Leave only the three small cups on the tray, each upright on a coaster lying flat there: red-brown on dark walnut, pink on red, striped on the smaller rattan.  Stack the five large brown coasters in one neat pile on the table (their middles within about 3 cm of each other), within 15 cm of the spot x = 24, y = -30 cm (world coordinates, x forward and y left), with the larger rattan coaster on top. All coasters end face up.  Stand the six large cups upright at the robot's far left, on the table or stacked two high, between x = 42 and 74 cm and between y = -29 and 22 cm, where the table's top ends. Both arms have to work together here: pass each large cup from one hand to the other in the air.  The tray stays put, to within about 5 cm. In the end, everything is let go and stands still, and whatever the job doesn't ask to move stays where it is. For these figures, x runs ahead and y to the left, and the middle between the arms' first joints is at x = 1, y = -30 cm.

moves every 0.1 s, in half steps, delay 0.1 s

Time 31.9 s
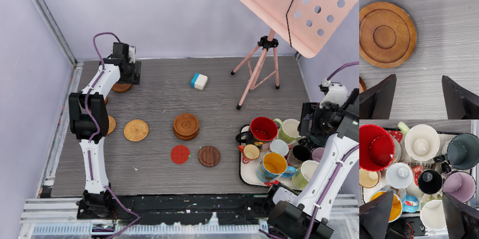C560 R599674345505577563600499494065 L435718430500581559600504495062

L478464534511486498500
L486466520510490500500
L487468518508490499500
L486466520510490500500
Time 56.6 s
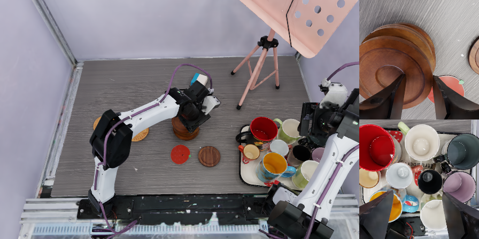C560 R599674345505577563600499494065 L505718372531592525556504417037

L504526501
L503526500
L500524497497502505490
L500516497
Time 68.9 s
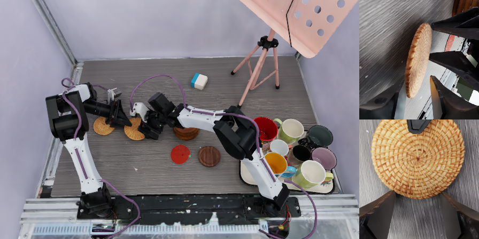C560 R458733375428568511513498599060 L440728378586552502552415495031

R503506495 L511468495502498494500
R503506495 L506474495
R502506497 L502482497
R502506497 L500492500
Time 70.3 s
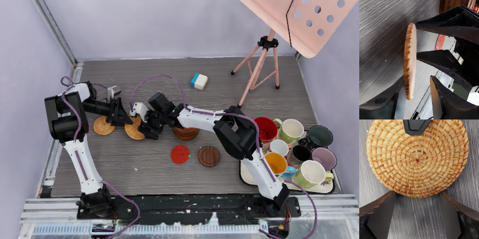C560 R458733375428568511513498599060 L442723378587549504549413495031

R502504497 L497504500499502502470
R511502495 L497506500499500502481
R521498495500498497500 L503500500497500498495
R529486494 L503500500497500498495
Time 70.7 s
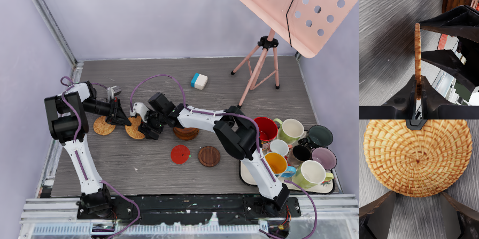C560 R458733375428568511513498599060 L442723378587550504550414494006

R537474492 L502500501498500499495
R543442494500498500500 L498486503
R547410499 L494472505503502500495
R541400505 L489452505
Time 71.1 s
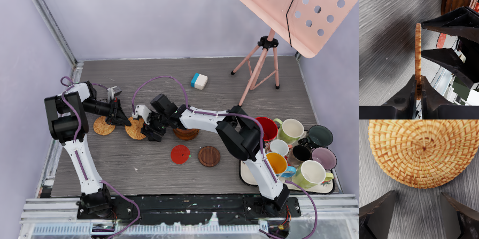C560 R462733372430571508512500599060 L442723377587550503550413495006

R528390515506502509500 L484438506
R510402531511502515500 L483440503504500501495
R495418538512504518500 L484444501503500500495
R487426540512504521500 L486458500
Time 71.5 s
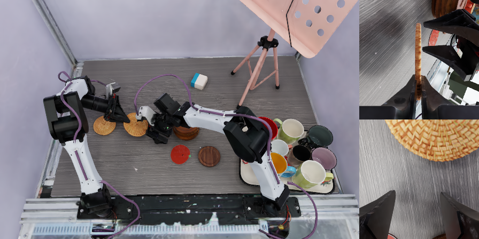C560 R469730368436577504511504599060 L441717378587549501549413497006

R483426542514504522500 L489468502509500501495
R481424543515504523500 L492476501510500503495
R480424542515502523500 L492480504510500503495
R480424542515504523500 L492480504512500504495
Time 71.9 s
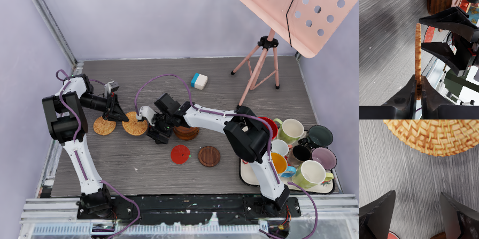C560 R470731368437577504511504599060 L441714378588548500548412500006

R480424542515504523500 L492480504512500504495
R480426542515502523500 L492482504512502504495
R478432534514502522500 L492484504510502503495
R478450521510498517500 L495490504508502503495
R480474508505496511500 L496498502
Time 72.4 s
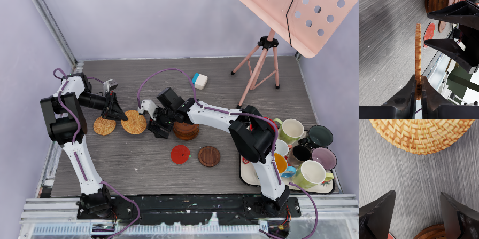C560 R469724372432572510514500599060 L440712378587549502549413496006

R486494500
R491500499
R494504498
R497508498
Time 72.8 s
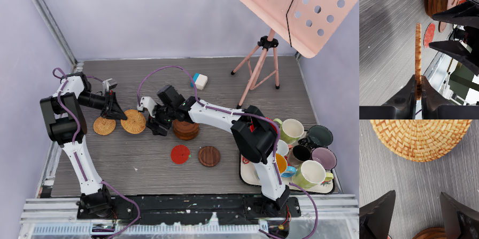C560 R467720373429569510513498599060 L440712378587549503549413495006

R500512497
R500512497
R500512497
R502514497
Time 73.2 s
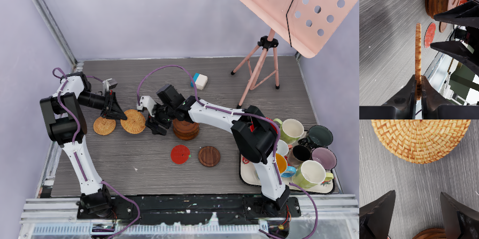C560 R467719374428569510512498599060 L440712378587549503550413495006

R504516498
R505518496
R505514496
R503508495
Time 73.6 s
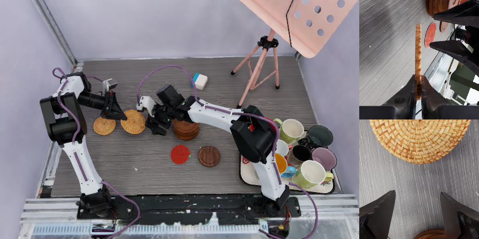C560 R467720374428569510512498599060 L440712378587550502550413495006

R504504498
R504504498
R504502498
R504502498
R504502498
hold
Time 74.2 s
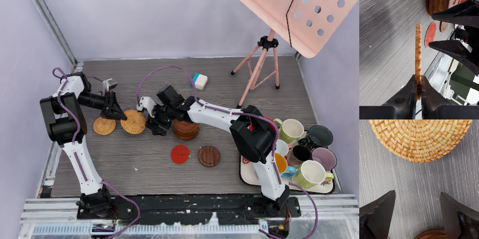C560 R467721373429570510512499599060 L440712378587550502550413495006

hold
R526478501497516498474 L510498517504488498495
R548456505495532497474 L519494536507478497495
R588434497490550490481 L533488540508470496495
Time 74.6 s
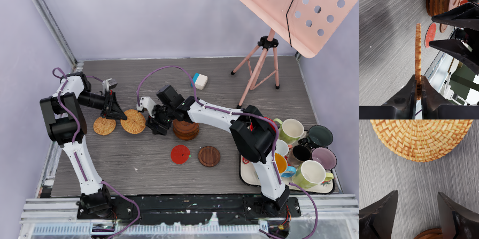C560 R468721373430570510513500599044 L439712379586550504550414495006

R621408493488562486500 L544480539507466493495
R652394490484572484500 L557474531507466490495
R674402487482578480500 L565472526507466487495
R686432483480582480500 L565474522505466486495
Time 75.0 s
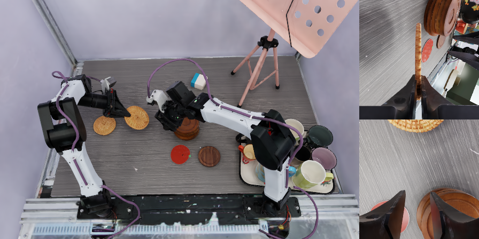C560 R483709371437575522537504593034 L444710381584552517553415501006

R690454478478584479500 L561476524505468486495
R690476478480586480500 L560474526505468486495
R689484480483586483500 L559476525505468486495
R691494477484586484500 L560476523505464489495
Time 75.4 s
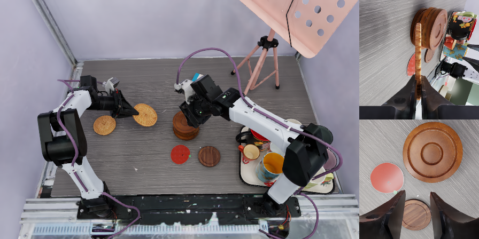C560 R509699368453581535568508573034 L453707382582549529549413509006

R692502475484584484500 L557476526507460490495
R692504472484584484500 L558472532507452490495
R689506470484582484500 L559468537507444490495
R687508469486580485500 L566468535507438490495
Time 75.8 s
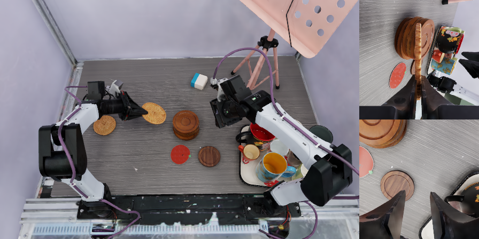C560 R536698365474586544591508540034 L462705381577547542545412517006

R683508468486578485500 L571466531508432489495
R677506472488574486500 L570470523508434489495
R669504473489572487500 L563476518507436490495
R649506476491564489500 L552478520509440491495
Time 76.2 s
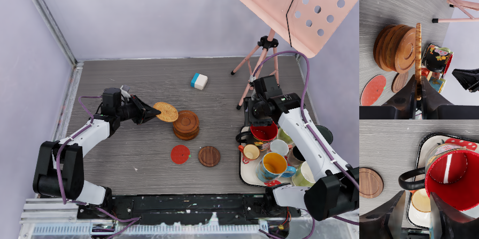C560 R562697363494589545600505502034 L475702379566548558539412528006

R631506475493556490500 L548480519507442493495
R597506481494542491500 L548474519511446491495
R576506483496534492500 L550468519514448488495
R545504488497520493500 L556470515519458484495
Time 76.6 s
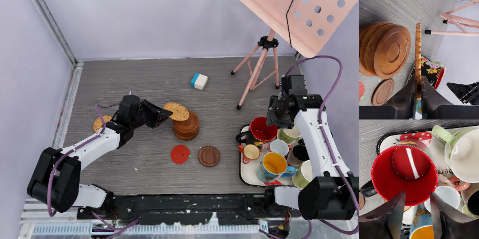C560 R581697361508590542597503475034 L486700377554548569534412534006

R526504491499512494500 L560474513521468481495
R516504492499508494500 L543502511520482482495
R513502492499506494500 L529538508514494488495
R513504492499506494500 L509562509506496495495
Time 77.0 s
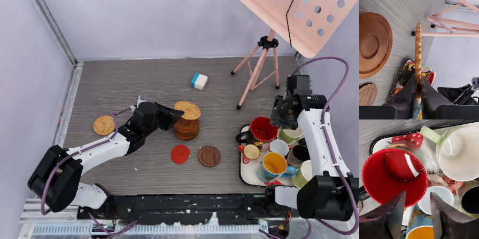C560 R583697361510590542596502471034 L496698375551541576528409531006

R513504492499506494500 L502562504504498498495
R513504492499506494500 L499544504504496498495
R513502492498506496500 L498536503504496498495
R509500494500506497500 L499524504504496498495
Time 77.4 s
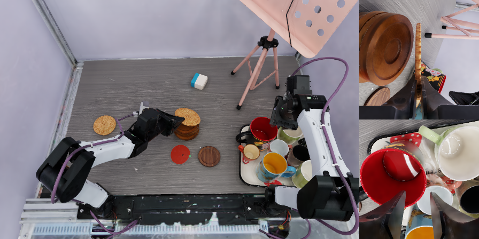C560 R584697360512590542596501471034 L496708375550545574530411534006

R507500497 L498516506505496496495
L500508507506496495495
L500506507506496495495
L499508504505496496495
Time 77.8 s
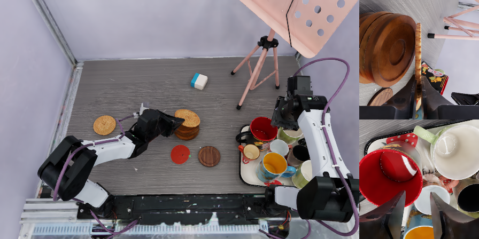C560 R585697360514590541595500469034 L496709375549546574530411535006

L499510504505496496495
L499508504505496496495
L498502506505496496495
L498502506
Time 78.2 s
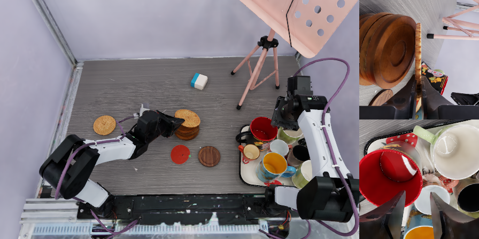C560 R585697360514590541595500468034 L496710375550544575529410533006

L498500503
hold
hold
hold
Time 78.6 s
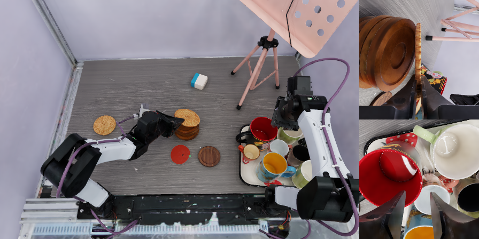C560 R585697360514590541595500468034 L495711376549543576527410533006

hold
hold
hold
R502514514506498499500 L501500498500502500522
R507528527513498499500 L501500498500502500522
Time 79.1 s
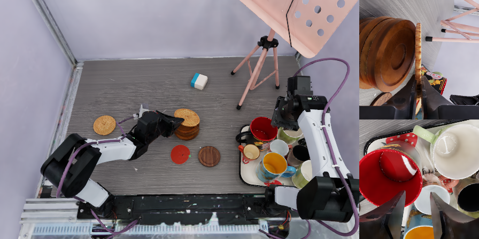C560 R585697360514590541595500468034 L495711376549543576527410533006

R509542526511498498500 L500502497499502502520
R507542527513498499500 L500506497496502502500
R503532527513496499500 L495512489494500505500
R500530524513496499500 L491516481491500509500
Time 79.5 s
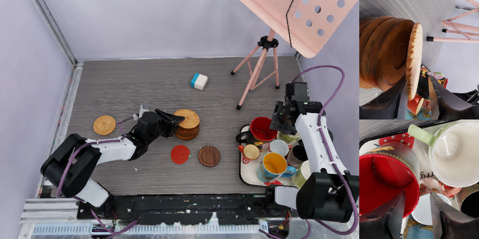C560 R586706360514591540594500467034 L495711375548544576528410534027

R499528519510496500500 L487514476491500509500
R498530513506496499500 L486508475493502507500
R497518508504496501500 L485498477494502505500
R498508506503496500500 L487494481495502504500
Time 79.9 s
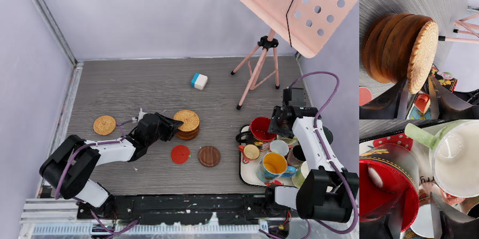C560 R586712359514591540594500467034 L493716372546550573532414539027

R499500509 L487496481494502505500
R497496510 L485502480494502505500
R497496510 L483504478493502507500
R497496510 L480504476493502507500
